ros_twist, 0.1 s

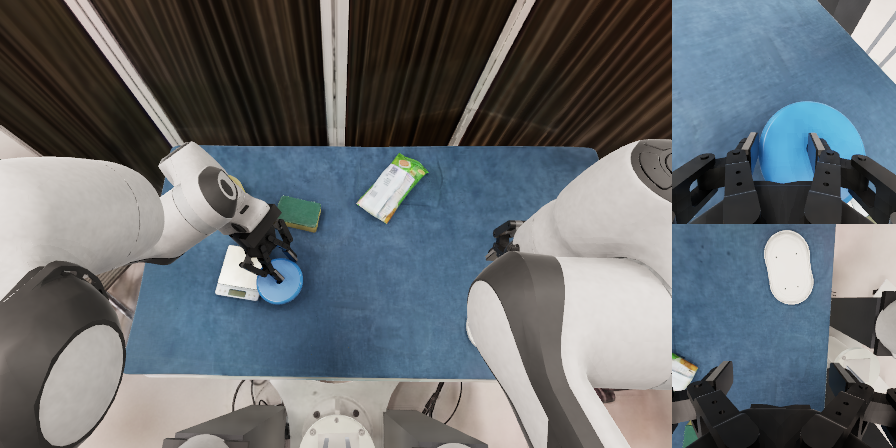R 322 -251 306, -2 -2 -100, -100 0 2, 85. L 415 115 62, -39 -51 -77, -87 48 12, 43. Camera 194 -12 846, 38 2 -92, 3 -100 0

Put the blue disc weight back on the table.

right_twist: {linear: {x: 0.000, y: 0.000, z: 0.000}, angular: {x: 0.00, y: 0.00, z: 0.00}}
right_gripper: {position: 0.085}
left_twist: {linear: {x: -0.127, y: -0.228, z: -0.017}, angular: {x: 0.02, y: -0.02, z: -0.03}}
left_gripper: {position: 0.003}
